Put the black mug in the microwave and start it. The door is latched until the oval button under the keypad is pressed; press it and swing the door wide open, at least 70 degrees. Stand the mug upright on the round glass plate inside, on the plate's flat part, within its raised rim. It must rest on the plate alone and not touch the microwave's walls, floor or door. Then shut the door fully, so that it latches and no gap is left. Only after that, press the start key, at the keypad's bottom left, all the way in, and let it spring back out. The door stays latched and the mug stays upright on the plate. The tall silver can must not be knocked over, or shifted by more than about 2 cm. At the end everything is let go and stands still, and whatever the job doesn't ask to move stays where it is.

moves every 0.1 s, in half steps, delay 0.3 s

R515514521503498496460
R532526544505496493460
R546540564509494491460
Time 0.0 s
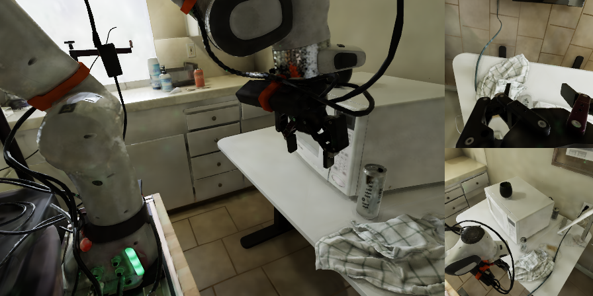C524 R539559356514599506452501588088e420449342

R539536554508496494460
R542542555508496494460
R545540558511496490460
R553542567512496489460
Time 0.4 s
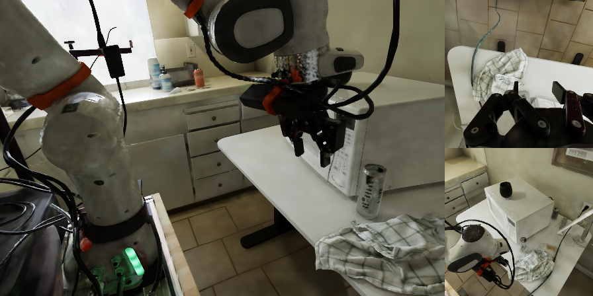C524 R541561360517598508450502587064e423449342

R542534551510496493467
R543536552512498492477
R549536556512498489487
R556538566516498487500
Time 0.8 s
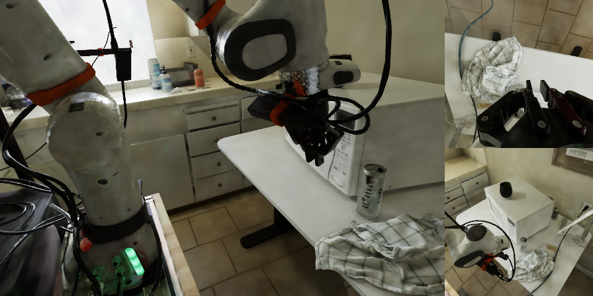C524 R547566369520597512449500586023e432447344

R545532549511498490500
R546534551511500490500
R551536555512502489500
R554540567516502487500
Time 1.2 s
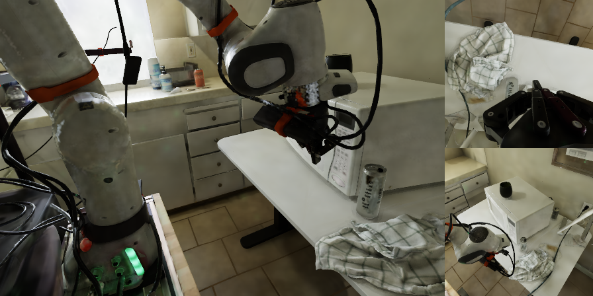C524 R552573380525595520448495585000e442447347

R547532548511500490500
R548532545508502489500
R542522530504502491500
R546526542510504488500
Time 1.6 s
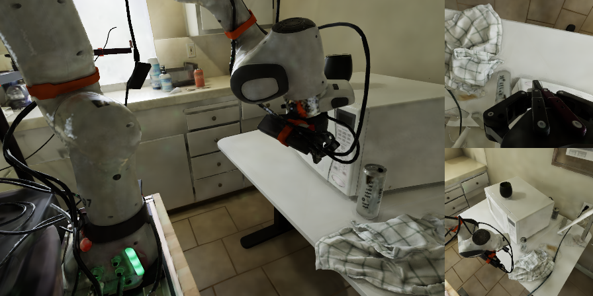C524 R556578389529591528449489585000e451448353

R548530550512504487500
R542526543510504488500
R540528547511504490500
R536526549512502492500
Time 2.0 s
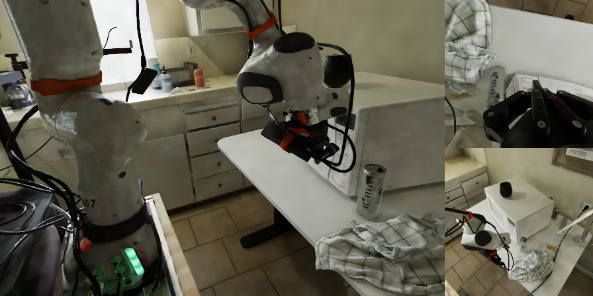C524 R560582396532589533450486586000e458450362

R533522546512502494500
R530518541512502492500
R528516533510502493500
R525512527508502494500
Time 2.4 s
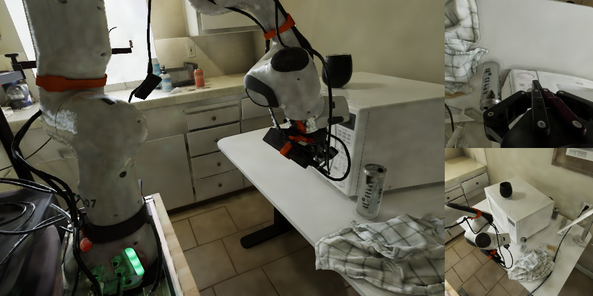C524 R564586402537585537452483586000e463452370

R523510522506502495500
R520508521506500495500
R518508522506500495500
R518508522507500496500
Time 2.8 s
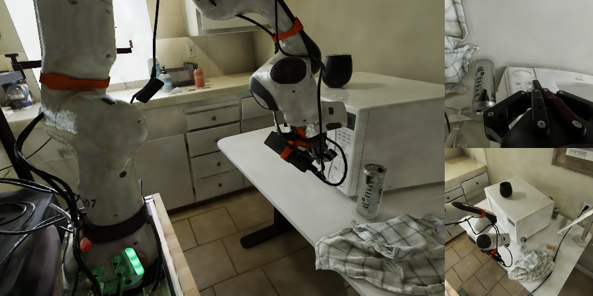C524 R566588407539583540454480586000e466454374

R517504516506500495500
R514502511
R512500505
R511498503
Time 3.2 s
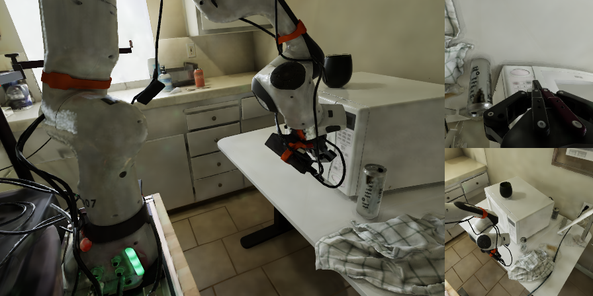C524 R567589409540581542454478586000e467455376

R511498503
R511498503
R508500503
R504500500
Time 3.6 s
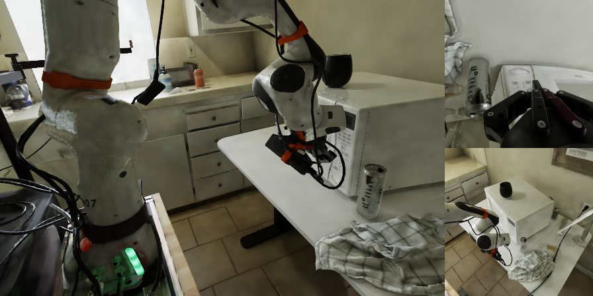C524 R567590410541580543454478586000e468456377

hold
hold
hold
hold
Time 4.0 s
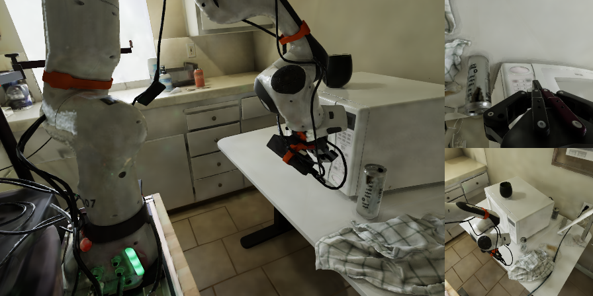C524 R569590410542580544453478586000e468456377

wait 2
R510528506500502500500
R521554514499504498500
R525566514
R533584517494504496500
R539592518494504496500
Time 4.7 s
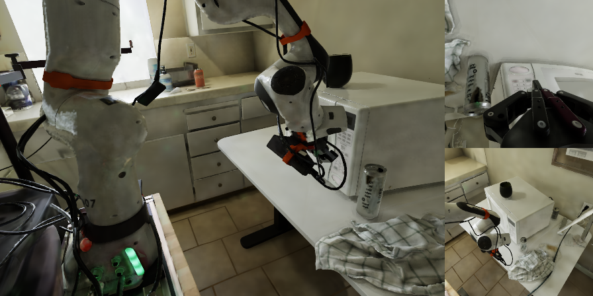C524 R569590411543579544454477586000e469457378

R536582518494502496500
R538580517494502496500
R537572515495502496500
R534564514495502496500
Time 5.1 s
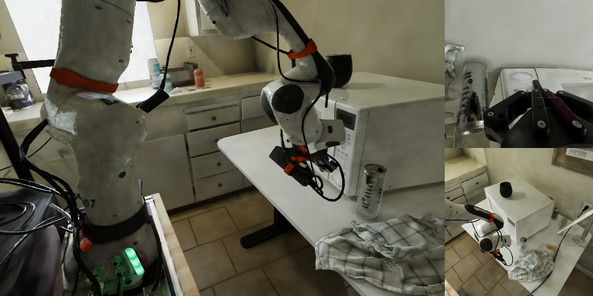C524 R572599413544578543455478587000e474462384

R529554512495502496500
R528540510495502496500
R527528513
R524518512
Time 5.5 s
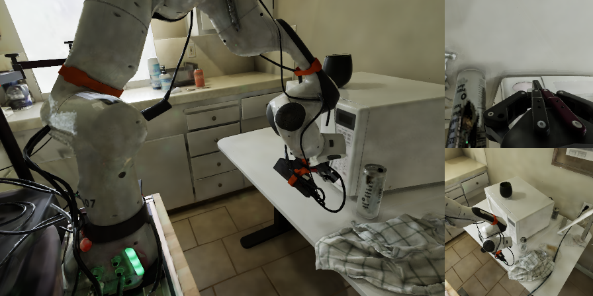C524 R576611416546578542456479587000e481471393

R522512513
R519510511
R517510511
R516510510
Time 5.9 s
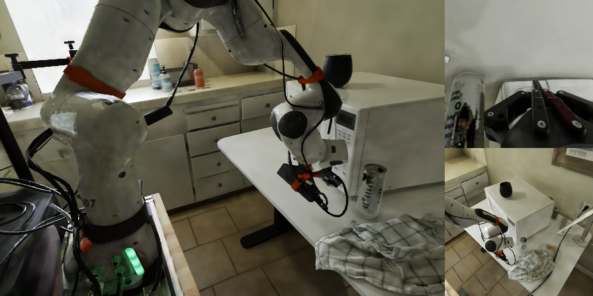C524 R579616417548578541456481588000e484476396

R513510507
R509506504
R505504502
hold
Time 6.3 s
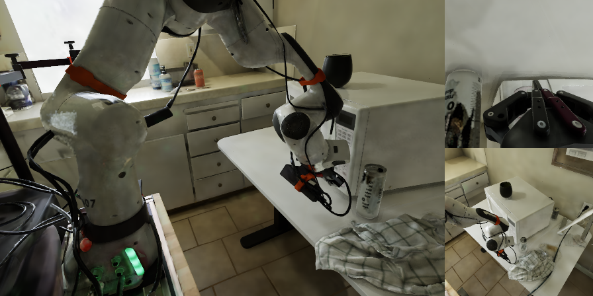C524 R582617419548577541455482587000e485478398

hold
hold
hold
hold
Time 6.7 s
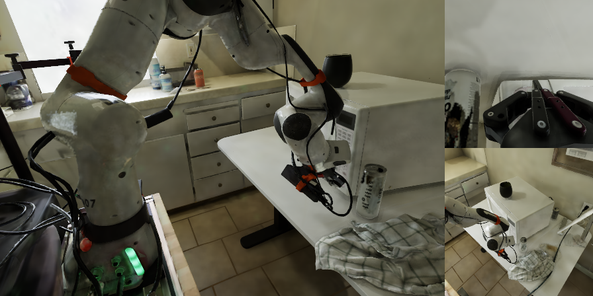C524 R583618420548577541455482587000e485479399

R498502496
R498502496
R498502496
hold
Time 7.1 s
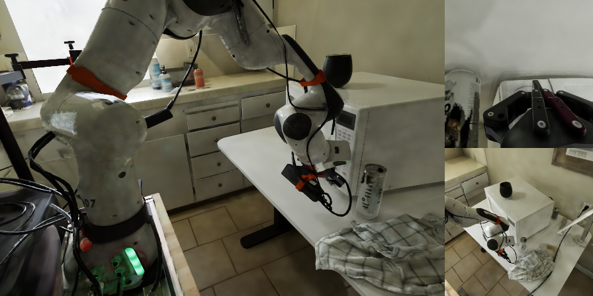C524 R583617420549577541456481588000e485480399

hold
hold
R507500501
R516500501
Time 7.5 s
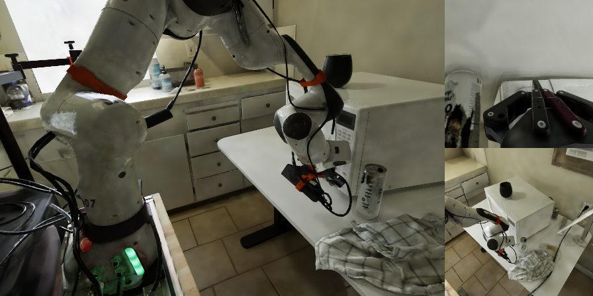C524 R583618420548578540457481588000e485480399

R513500500
R518500500
R518500500
R521498501
